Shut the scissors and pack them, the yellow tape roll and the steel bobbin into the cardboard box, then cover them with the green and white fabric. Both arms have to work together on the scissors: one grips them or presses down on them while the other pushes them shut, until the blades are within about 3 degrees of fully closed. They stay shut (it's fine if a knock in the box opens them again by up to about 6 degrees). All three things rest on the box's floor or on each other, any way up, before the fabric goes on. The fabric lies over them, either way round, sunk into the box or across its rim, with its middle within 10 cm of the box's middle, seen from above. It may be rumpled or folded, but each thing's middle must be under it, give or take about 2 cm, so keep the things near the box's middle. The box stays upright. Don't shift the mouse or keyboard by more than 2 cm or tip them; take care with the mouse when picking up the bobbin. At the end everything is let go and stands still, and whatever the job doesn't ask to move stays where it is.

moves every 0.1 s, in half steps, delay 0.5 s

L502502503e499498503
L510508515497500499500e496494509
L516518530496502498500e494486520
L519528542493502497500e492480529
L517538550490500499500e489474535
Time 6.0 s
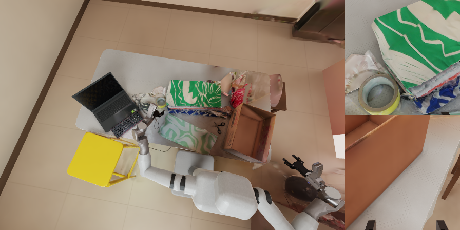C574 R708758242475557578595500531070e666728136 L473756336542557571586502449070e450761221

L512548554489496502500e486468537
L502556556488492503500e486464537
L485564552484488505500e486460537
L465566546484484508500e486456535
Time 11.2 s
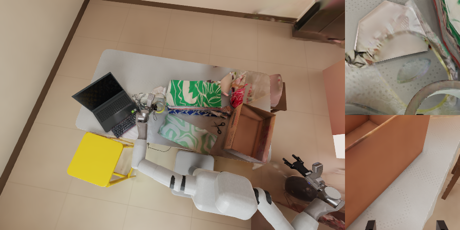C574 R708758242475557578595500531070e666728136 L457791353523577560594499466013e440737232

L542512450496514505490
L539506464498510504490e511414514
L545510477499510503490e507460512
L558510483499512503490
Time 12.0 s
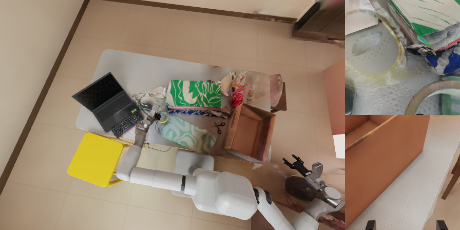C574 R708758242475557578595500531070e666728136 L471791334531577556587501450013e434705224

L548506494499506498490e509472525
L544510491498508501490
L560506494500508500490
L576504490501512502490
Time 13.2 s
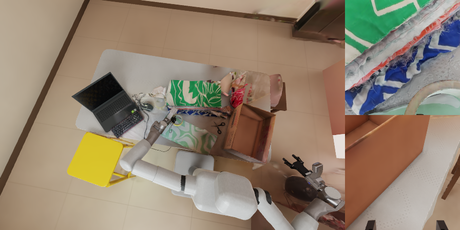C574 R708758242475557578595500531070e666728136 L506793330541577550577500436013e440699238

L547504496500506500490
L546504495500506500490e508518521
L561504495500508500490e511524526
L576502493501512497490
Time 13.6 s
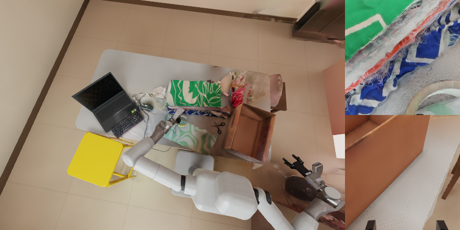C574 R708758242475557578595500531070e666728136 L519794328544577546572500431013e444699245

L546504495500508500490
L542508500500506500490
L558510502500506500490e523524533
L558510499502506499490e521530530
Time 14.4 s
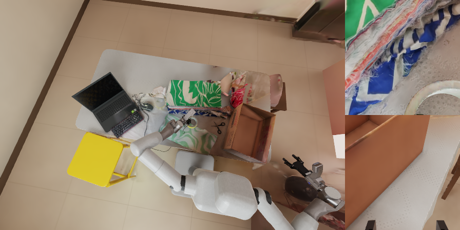C574 R708758242475557578595500531070e666728136 L540796326548577541565500424013e452702257

L501522502502500496490
L498516501
L496508500
L498500504
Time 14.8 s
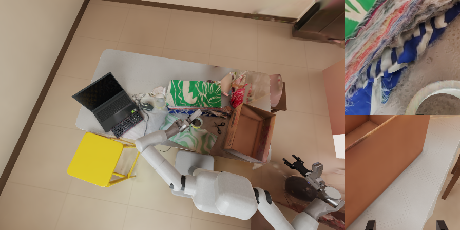C574 R708758242475557578595500531070e666728136 L551799326550577539562500421013e455712261

L498500504
hold
hold
hold
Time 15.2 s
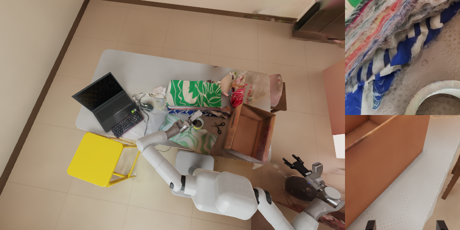C574 R708758242475557578595500531070e666728136 L551802326551576540562499421013e455715261

hold
L500500500500500500523
L500500500500500500523
L500500500500500500518
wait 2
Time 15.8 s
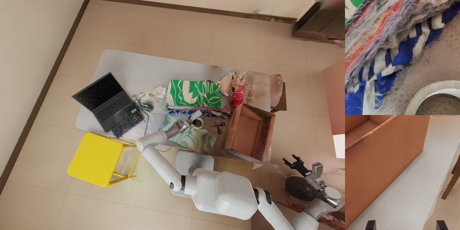C574 R708758242475557578595500531070e666728136 L551802326551576540562500421013e455715261

hold
hold
L495474496
L489450493
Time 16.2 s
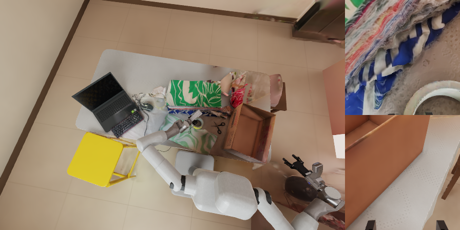C574 R708758242475557578595500531070e666728136 L551802326551576540562500421034e454715261

L483436487
L477440482e477454470
L485464488e488462484
L493486500
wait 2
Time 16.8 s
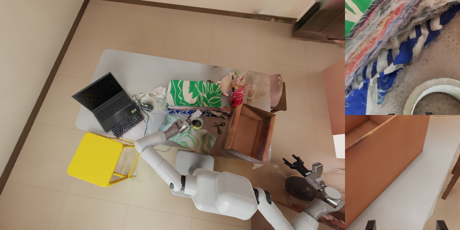C574 R708758242475557578595500531070e666728136 L548795325551576540562500421034e452712259

L498500497e499498498
L493498493498498497500e495492492
L484498486496494493500e488486484
L474496481495492492500e482482476
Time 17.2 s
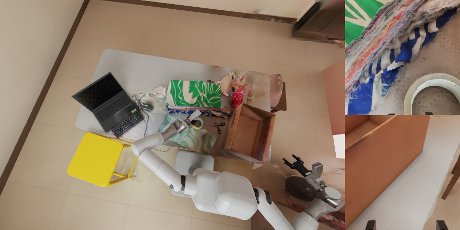C574 R708758242475557578595500531070e666728136 L546791323551576540562500421034e450708256

L470494474493490488500e477480467
L468492471489486483500e475480459
L468488468489482479500e473482453
L473484465489480474500e473486449
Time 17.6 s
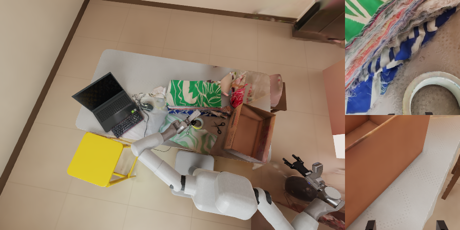C574 R708758242475557578595500531070e666728136 L544790322553575540564496423034e448706253

L482480464488478470500e472492447
L489478464489476467500e473500446
L497474464488478465500e474508448
L507470465488478462500e477514451
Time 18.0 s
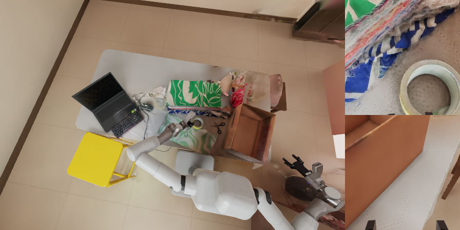C574 R708758242475557578595500531070e666728136 L539789317558571541569484430034e444703246

L514466473491478463500e480520456
L518468472491482466500e484522463
L520470476490486469500e488522470
L519474481493488474500e491520478
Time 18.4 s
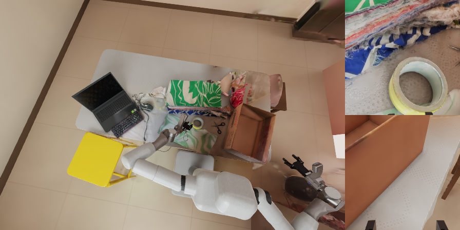C574 R708758242475557578595500531070e666728136 L537784309567558546573458446034e438703235

L516480488495490480500e495516484
L511488491497494488500e497510492
L505494497e498504497
hold
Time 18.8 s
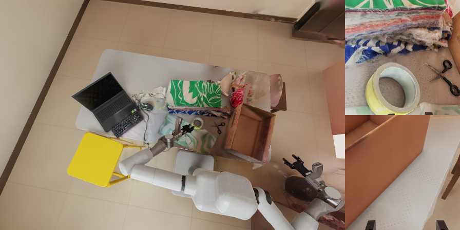C574 R708758242475557578595500531070e666728136 L540778304573545551567439458034e435707228

hold
hold
hold
L499502498e500498500
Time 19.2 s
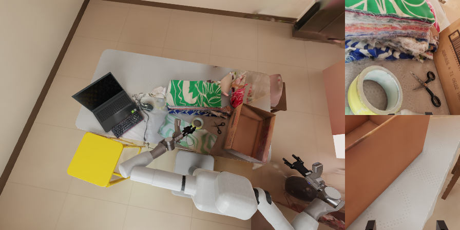C574 R708758242475557578595500531070e666728136 L542775303574540553564433461034e434709226

L496506498501504502500e497510492
L496514498503506505500e494528483
L498520497507506507500e492550476
L507528493508510509500e496568474
L521534489508514509500e502584480
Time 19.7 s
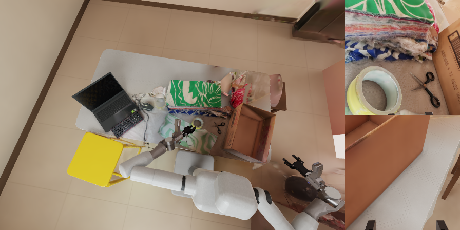C574 R708758242475557578595500531070e666728136 L542775303575540553564433461034e434710226

L538536488511518510500e511594491
L559542482512522511500e521600503
L581540478516528514500e533604522
L598534476519532516500e545600538
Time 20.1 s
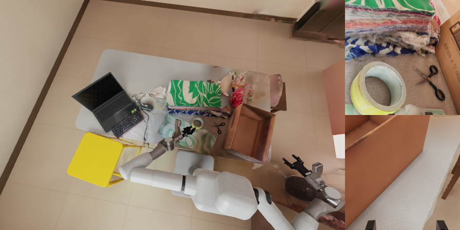C574 R708758242475557578595500531070e666728136 L542780301575543550565439455034e434718223

L608528477523534518500e555592555
L615520476527536521500e563578567
L611512478531536523500e567562574
L603504480531534523500e568544575
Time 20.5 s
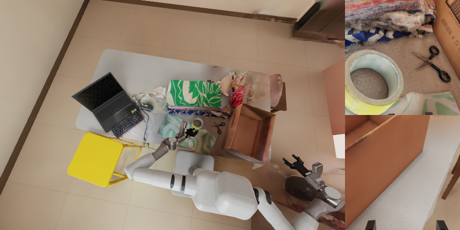C574 R708758242475557578595500531070e666728136 L553789297578546541562451439034e438737224

L589500484530530521500e565530570
L572496491528524518500e556516559
L552496493523518514500e543508546
L531496497515510509500e525502529
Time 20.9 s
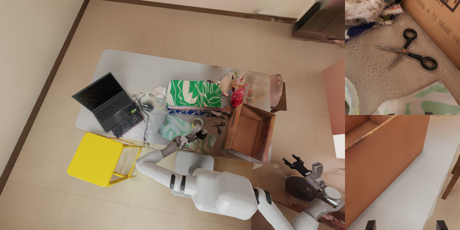C574 R708758242475557578595500531070e666728136 L574795292579552531550474417034e449752234

L513498499507504503500e510500513
hold
hold
hold
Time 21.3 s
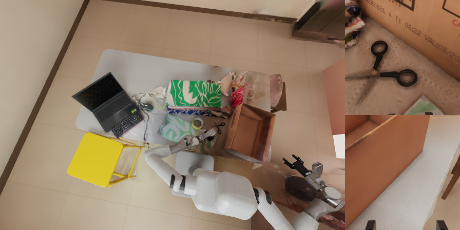C574 R708758242475557578595500531070e666728136 L588795289577557528536497407034e459758245

hold
hold
hold
R486492527504498502500e509506511
